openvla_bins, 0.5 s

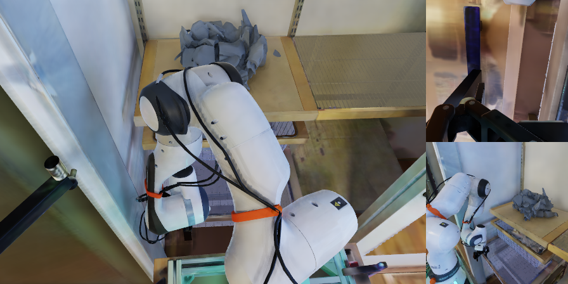R -94 324 1104, -1 71 71, -9 -70 70, 88. Camera 704, 0 -60 -80

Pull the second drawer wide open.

128 131 126 126 128 128 254
